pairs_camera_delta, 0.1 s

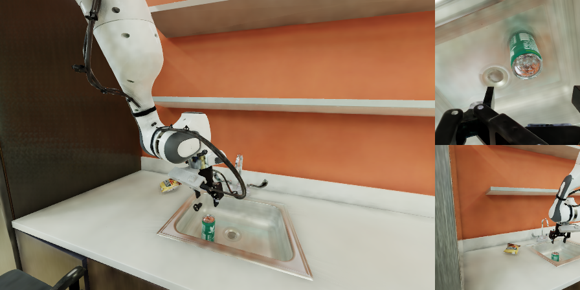R -41 221 552, 9 93 36, -82 -13 56, 87. Camera 394, 5 -99 -16

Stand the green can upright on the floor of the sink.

position x=-5 y=-3 z=-7 rotation rx=-0.4 ry=+0.2 rz=+0.4 grip=+1
